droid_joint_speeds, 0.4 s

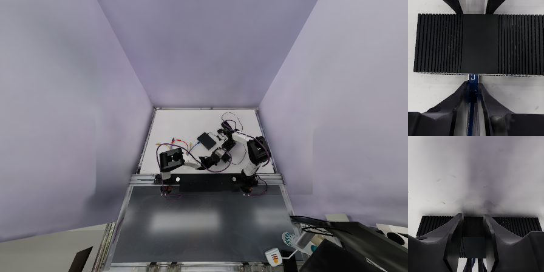R joints 22 98 57 -49 2 69, 241 -172 19, 3 -2 -100, -72 -69 0, 22. L joints -76 107 48 21 -26 -18, 173 -102 26, 61 -58 -55, -70 -71 -2, 12. Camera -171 11 954, 52 0 -86, -1 -100 -1

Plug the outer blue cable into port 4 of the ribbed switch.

[-0.08, 0.03, 0.03, 0.01, 0.02, -0.08, 0.76, -0.02, -0.03, -0.04, -0.01, -0.03, 0.00, 0.73]
